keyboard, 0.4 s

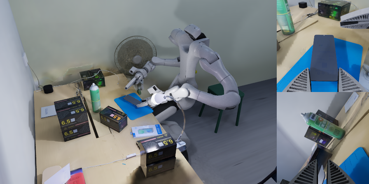R -91 951 1455, -57 13 -81, -32 87 37, 20. L 17 991 1298, -67 59 45, 54 -2 84, 60. Camera 1062, 0 56 83, 100 0 0

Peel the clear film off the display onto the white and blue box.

R> d1 f27 s27 k15 l10 z2 L> r1 x14
